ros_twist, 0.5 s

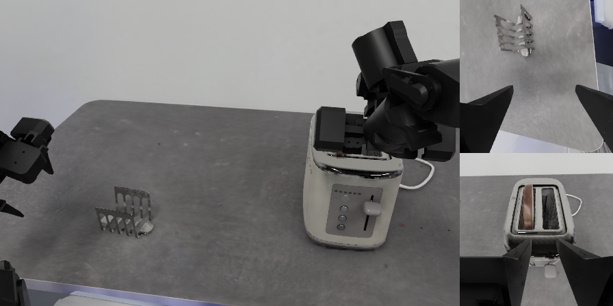R 277 -206 228, 75 2 -66, 0 -100 -2, 34. L 207 351 131, 37 -19 -91, -89 21 -41, 85. Camera -320 -71 547, 85 13 -50, 15 -99 0

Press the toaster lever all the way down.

right_twist: {linear: {x: -0.063, y: -0.028, z: -0.030}, angular: {x: 0.00, y: 0.03, z: -0.01}}
right_gripper: {position: 0.034}
left_twist: {linear: {x: 0.000, y: 0.000, z: 0.000}, angular: {x: 0.00, y: 0.00, z: 0.00}}
left_gripper: {position: 0.086}
